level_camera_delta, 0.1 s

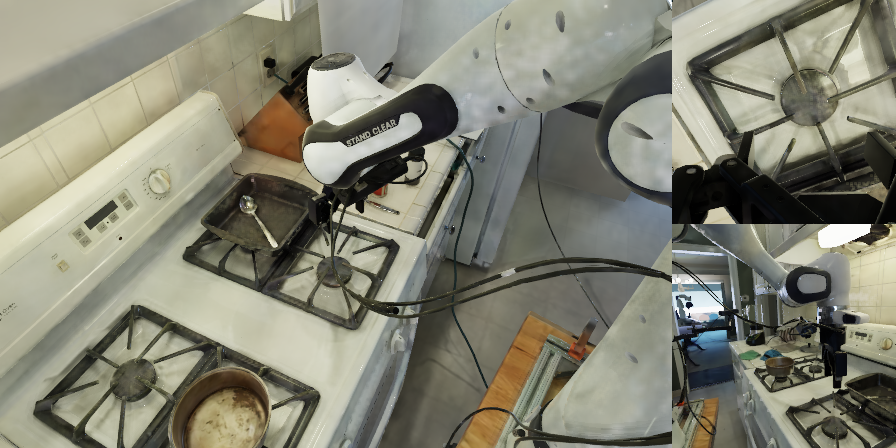R 17 627 625, 6 100 2, -78 6 -62, 83. Camera 783, 0 71 70, 100 0 0

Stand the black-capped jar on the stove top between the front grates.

R518496546501494502499
